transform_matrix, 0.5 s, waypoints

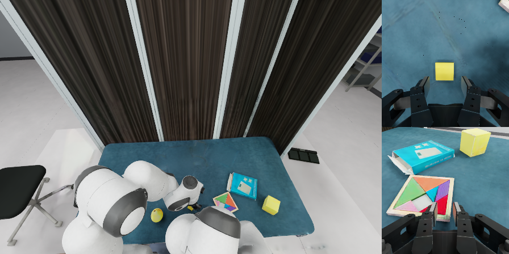R 231 -189 39, 40 -75 -53, -88 -47 0, 26. L 284 -11 49, 1 0 -100, -56 -83 -1, 50. Camera -47 -15 1090, 69 -1 -72, -2 -100 -1
right matrix: 0.247 -0.882 0.401 0.231 -0.467 -0.471 -0.748 -0.189 0.849 -0.002 -0.529 0.039; gripper: 0.026
left matrix: 0.831 -0.556 0.009 0.284 -0.556 -0.831 0.003 -0.011 0.006 -0.007 -1.000 0.049; gripper: 0.050

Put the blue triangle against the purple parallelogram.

right matrix: 0.247 -0.882 0.401 0.231 -0.466 -0.471 -0.749 -0.190 0.850 -0.002 -0.527 0.039
left matrix: 0.832 -0.555 -0.002 0.284 -0.555 -0.832 -0.003 -0.014 0.000 0.003 -1.000 0.047
